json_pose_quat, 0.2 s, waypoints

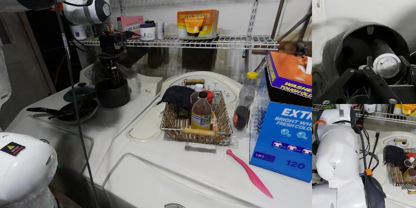R 588 244 196, -2 -2 -100, -100 -9 2, 41. Camera -18 -371 463, 74 45 -51, 49 -87 -6
{"arm": {"position": [0.588, 0.244, 0.196], "rotation": [0.013, 0.738, -0.675, 0.001], "gripper": 0.041}}

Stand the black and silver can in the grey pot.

{"arm": {"position": [0.601, 0.240, 0.153], "rotation": [0.019, 0.737, -0.675, 0.010], "gripper": 0.000}}
